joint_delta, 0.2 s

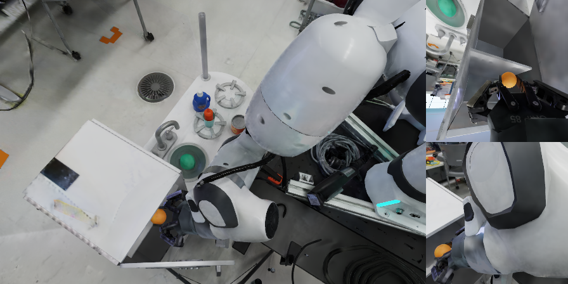R joints 24 39 18 -121 -147 146 146, 480 418 284, 69 32 -65, -47 88 -7, 41. Camera 296 435 1062, 22 -33 -92, -83 -56 0

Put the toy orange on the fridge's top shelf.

R523586497537471290529460
